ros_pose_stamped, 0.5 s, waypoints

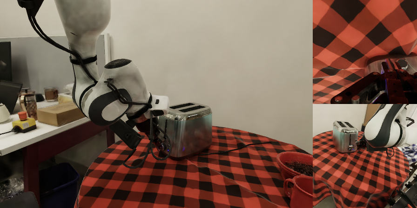R 559 117 81, 49 5 -87, 12 99 12, 0. Camera 131 -307 390, 68 70 -24, 72 -70 1
pose: {position: {x: 0.5594, y: 0.1172, z: 0.0814}, orientation: {x: 0.072, y: 0.964, z: 0.046, w: 0.251}}
gripper: {position: 0.0000}

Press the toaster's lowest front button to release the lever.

pose: {position: {x: 0.5998, y: 0.1240, z: 0.0414}, orientation: {x: 0.072, y: 0.956, z: 0.049, w: 0.280}}
gripper: {position: 0.0003}
